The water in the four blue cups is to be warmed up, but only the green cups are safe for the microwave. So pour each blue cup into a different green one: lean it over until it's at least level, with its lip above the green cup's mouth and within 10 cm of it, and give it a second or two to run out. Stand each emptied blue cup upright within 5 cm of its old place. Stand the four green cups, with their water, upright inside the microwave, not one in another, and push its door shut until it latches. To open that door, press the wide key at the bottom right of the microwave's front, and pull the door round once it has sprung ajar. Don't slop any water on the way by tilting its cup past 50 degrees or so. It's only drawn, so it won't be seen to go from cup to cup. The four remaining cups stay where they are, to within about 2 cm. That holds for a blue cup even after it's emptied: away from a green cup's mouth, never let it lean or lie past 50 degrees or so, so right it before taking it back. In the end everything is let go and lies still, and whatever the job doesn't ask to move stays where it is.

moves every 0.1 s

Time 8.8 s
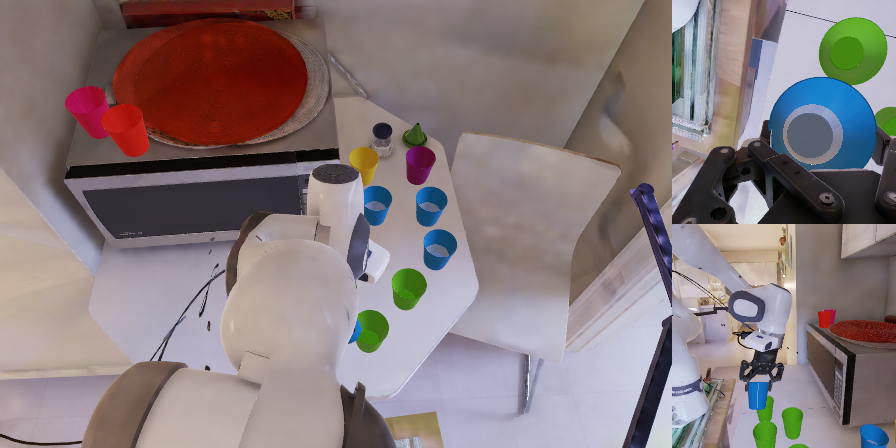C557 R498728347499597475468523592077e482595266

hold
hold
hold
hold
R496502500500500496490
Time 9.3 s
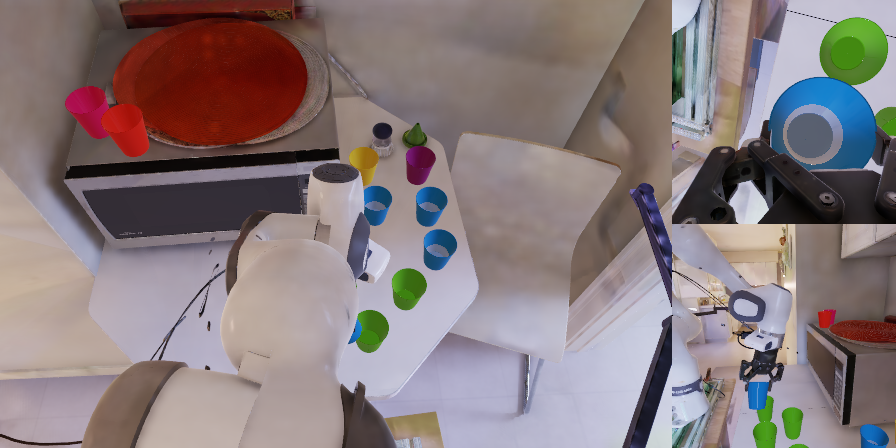C557 R498727347500597475468524592077e482595266

R493504501499500491490
R488507501497501482490
R485511500496501476490
R485512500496501470490
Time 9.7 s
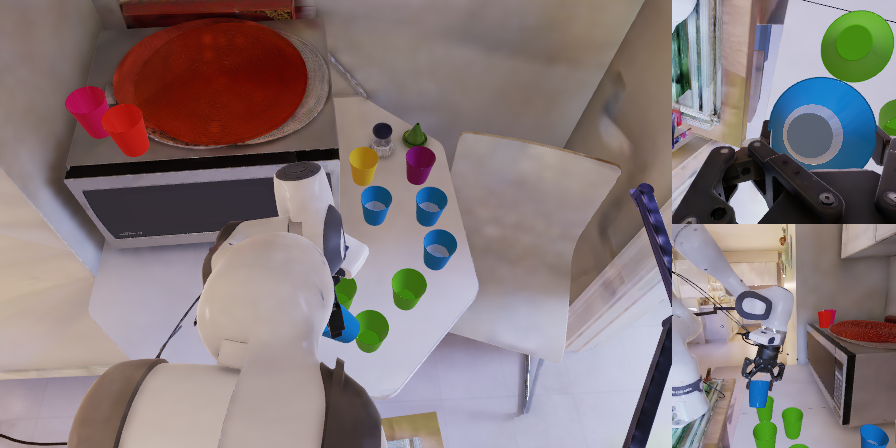C557 R496728347517595472472532591077e479595269

R488512500496501468490
R491509501496501466490
R493507503496501466490
R493505505496501466490
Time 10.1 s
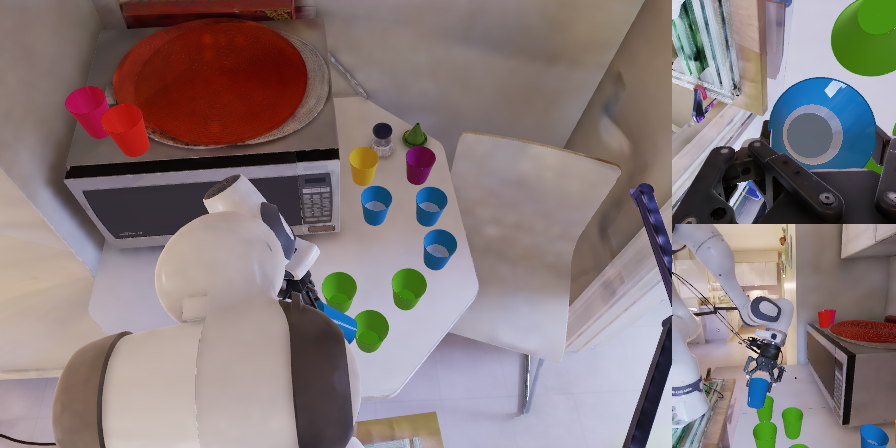C557 R494730346548582468486543589077e475595279

R492504506495501465490
R490504506495501465490
R489505507495501465490
R487506507495501465490
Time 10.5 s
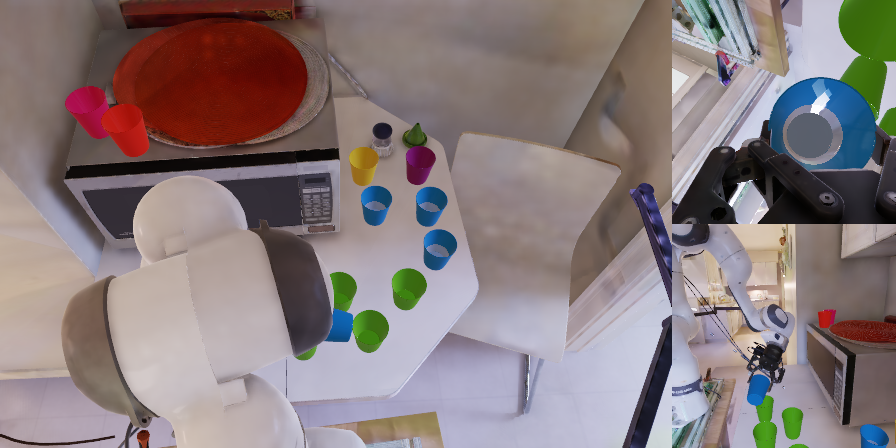C557 R492728346574558465503549587076e470599297

R486506507495501465490
R486506506495500468490
R487506506495500470490
R489506505496500477490
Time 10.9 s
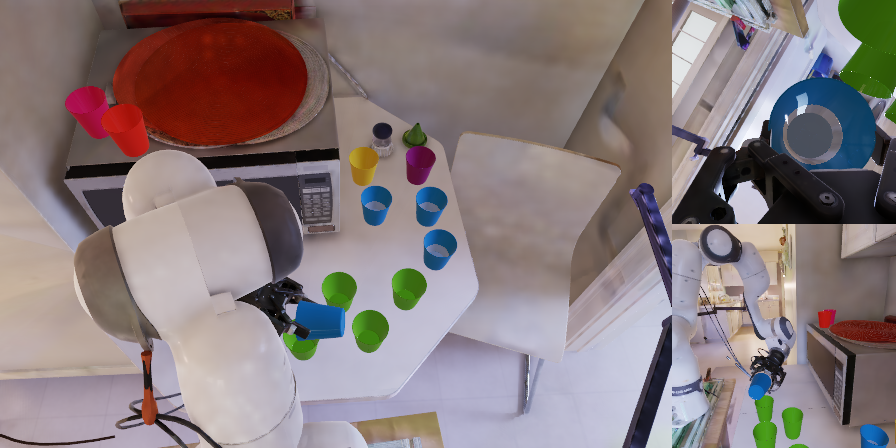C557 R489728347588530463519550585076e463608315

R492505505497500482490
R495504504499500489490
R498502502500501494490
R500500501500501497490
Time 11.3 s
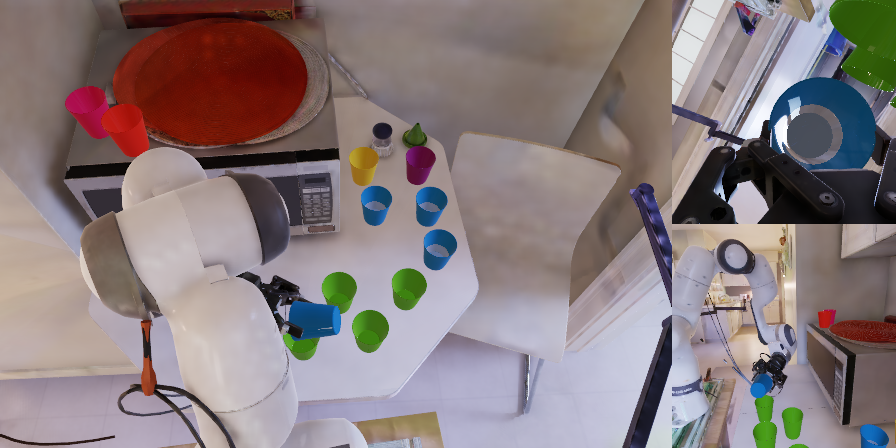C557 R487729348591519462525549584076e459615324

hold
hold
R501500498
R500501498
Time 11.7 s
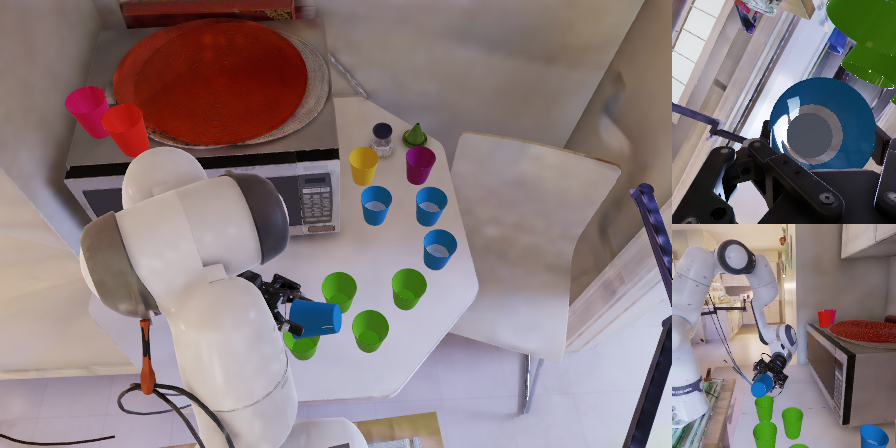C557 R487729349591518462526548584076e459615324

R500501497
R499501497
R500501497
R500501497
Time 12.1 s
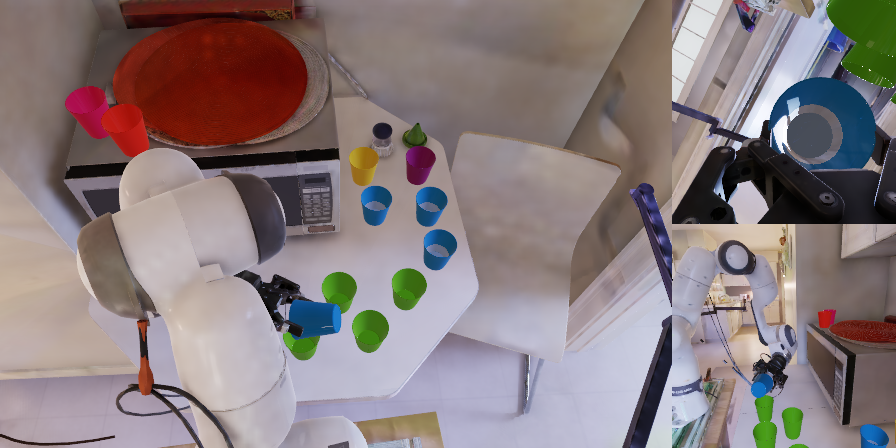C557 R487729348591517462526548584076e458615324

R500501498
R500500498
R500500498
R500500498
R500500498
R500500498
R500500498
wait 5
R502501500501500505490
R503501500502500510490
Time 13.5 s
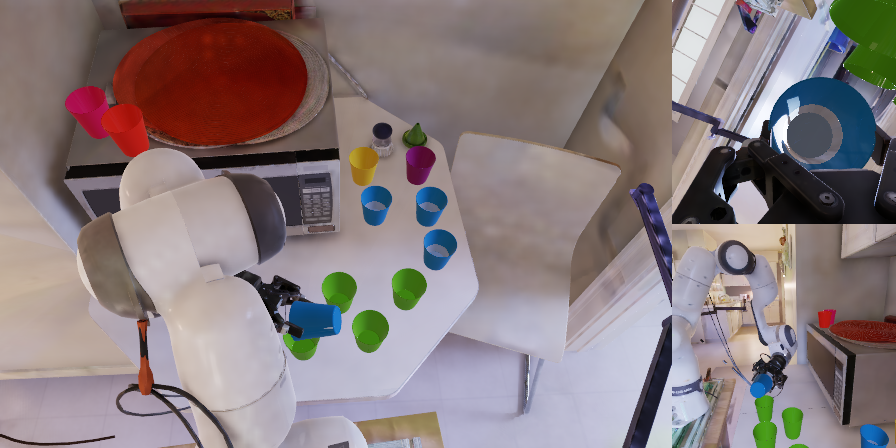C557 R487729348591518462526548584076e459615323

R506503499503499519490
R509502499504499526490
R512500498505499532490
R513498497505499535490
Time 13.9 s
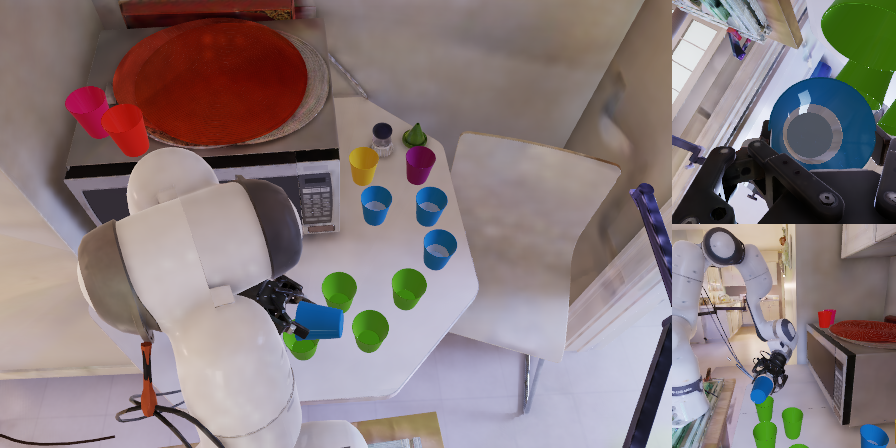C557 R489732348585536462517550585076e463609317

R512496496506498537490
R510496496506498537490
R509496496507498537490
R508496496507497537490
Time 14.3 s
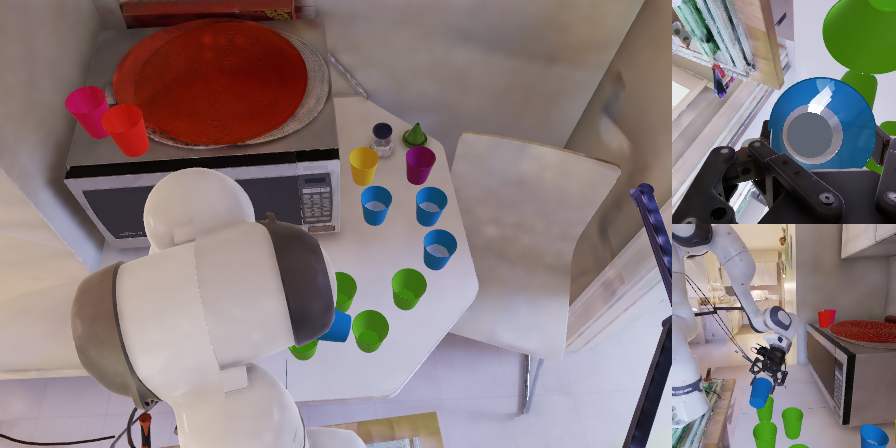C557 R492732348566565463501550587076e471599297

R506496497507497536490
R505495498508497536490
R505494499508497536490
R506493500508497536490
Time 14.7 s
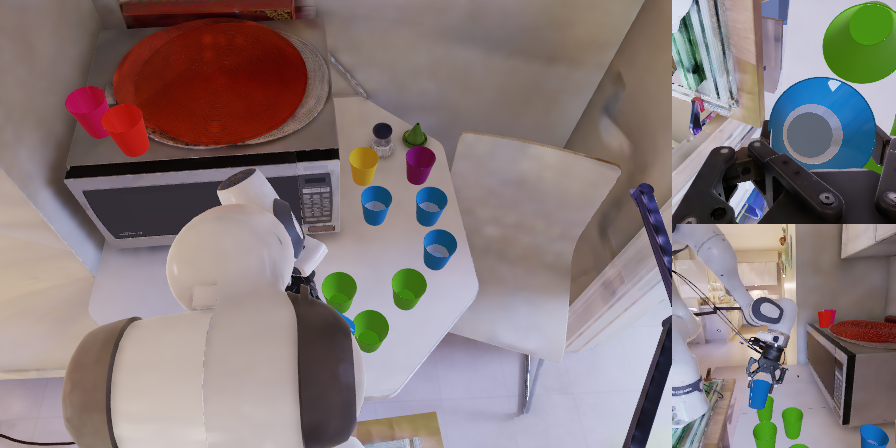C557 R493731347533588467482541590076e477595278

R512492502508497536490
R518491505508497535490
R527491528508497532490
R534491551508498528490
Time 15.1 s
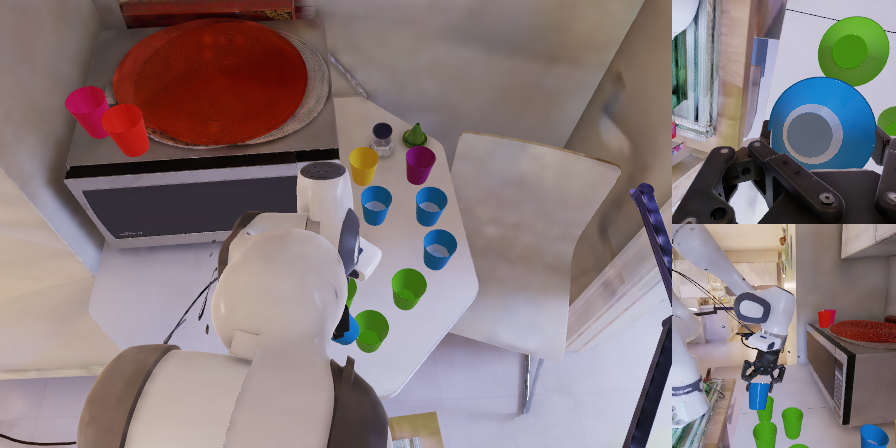C557 R498728349499596473470525592076e481595271

R539491573506498524490
R543493587504498521490
R545498591500497519490
R545501592498496519490
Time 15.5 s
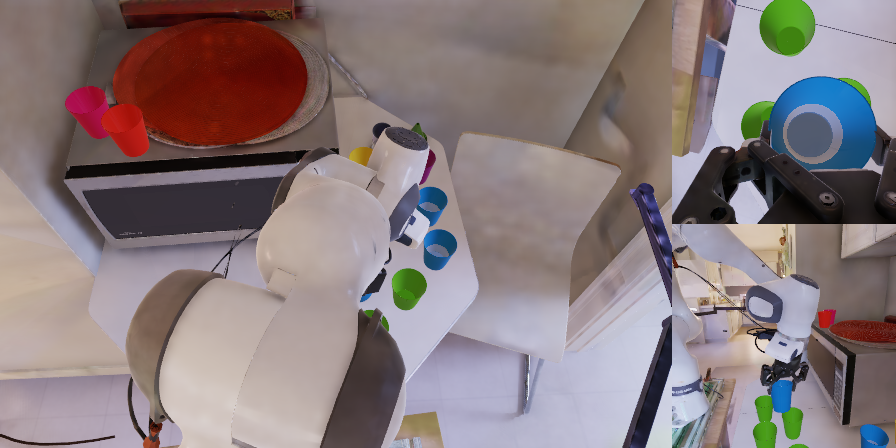C557 R506723367479596483467510594076e485596283

R545505592497496519490
R545508592498496519490
R541525581498496517490
R536542571498496515490
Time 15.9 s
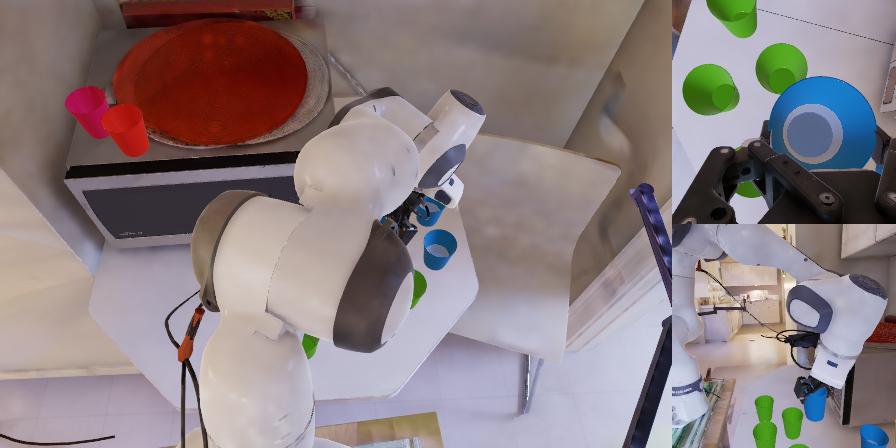C557 R519723393460590485465501594076e490606312

R524559549497496510490
R514568532497496507490
R506570519497496504490
R502567512498497503490
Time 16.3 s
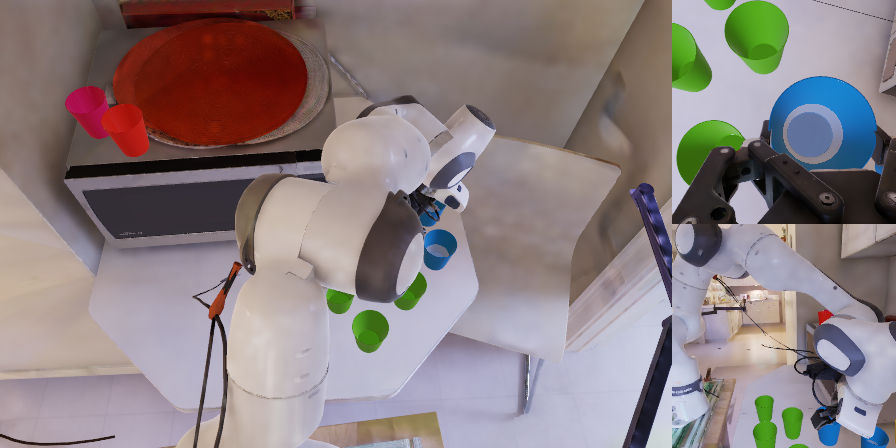C557 R522741401454587482463500593076e496619329

R503557511
R504549510
R504537509
R504528509
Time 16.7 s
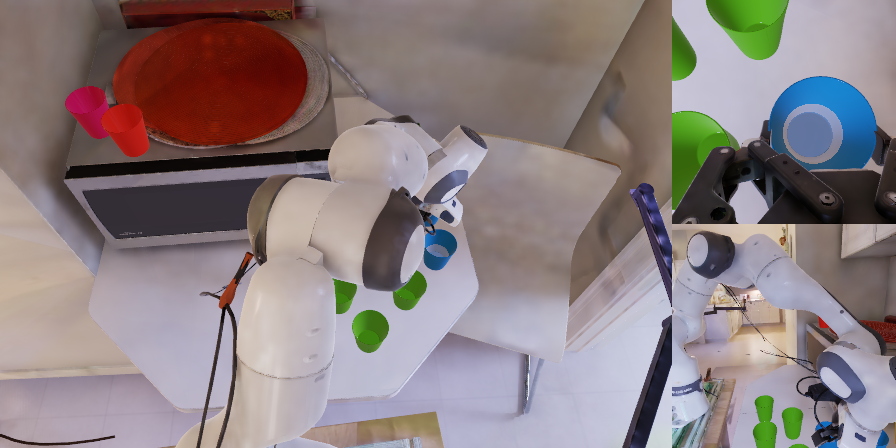C557 R522754401453586480463501593076e497626334

R503518509
R503512508
R502508508
R502508507
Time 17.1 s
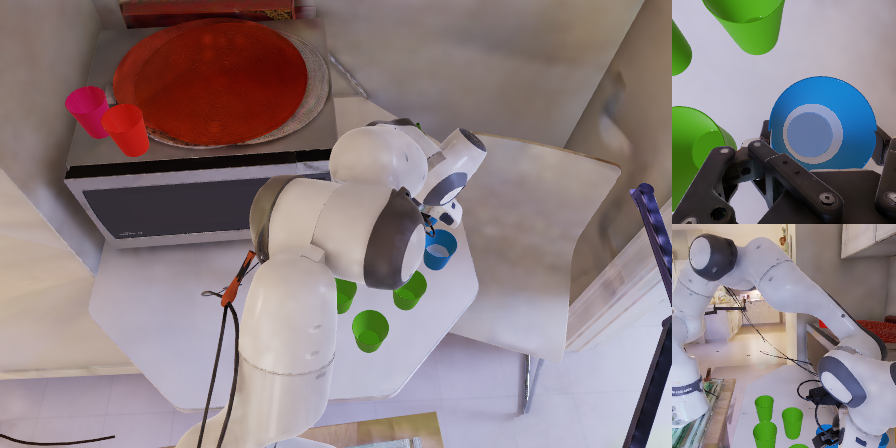C557 R523756402453586480463501593076e498628335

R502508507
R502508506
R502508505
R502507503
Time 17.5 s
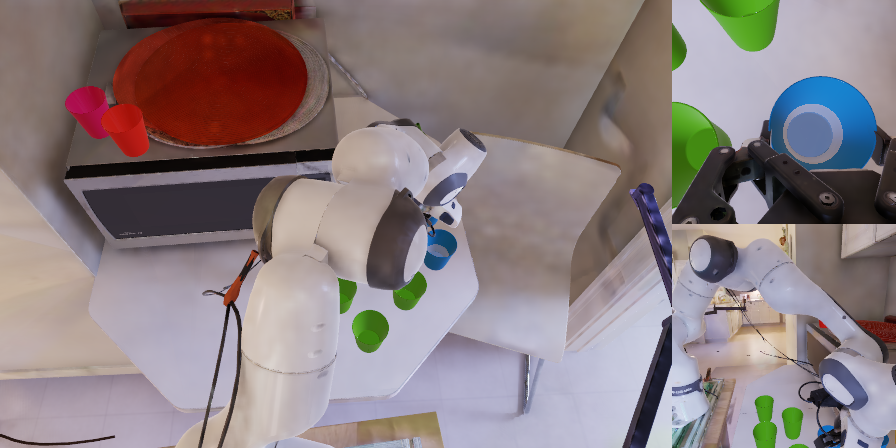C557 R523757403453586481462500593076e499629336

R501504502
hold
hold
hold
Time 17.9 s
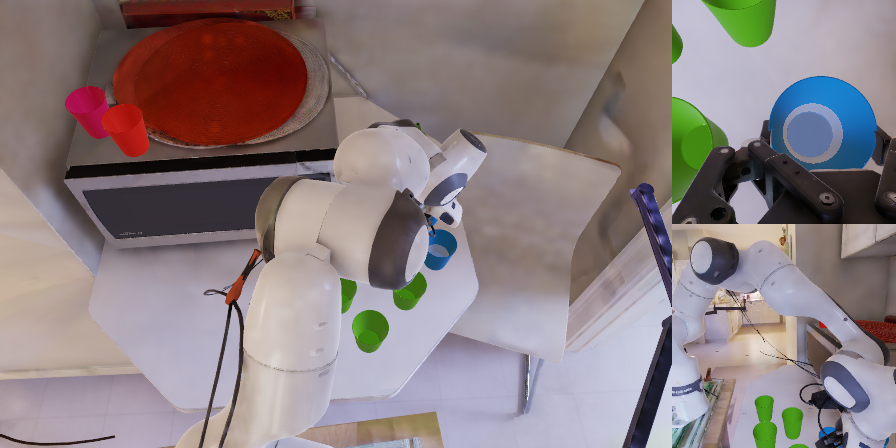C557 R523758404453586481462500593077e499630336

hold
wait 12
R500499498499500500514
R500499498499500500511
R500499498499500500511
